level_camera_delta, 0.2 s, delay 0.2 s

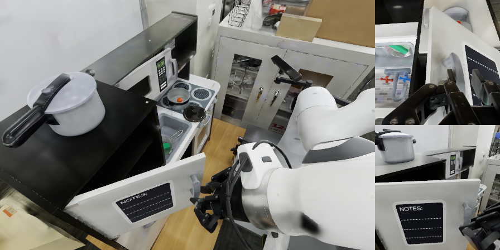R 27 437 160, -52 80 32, -52 0 -85, 29. Camera 691, 0 75 66, 100 0 0

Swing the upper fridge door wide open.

R523499494499492500499
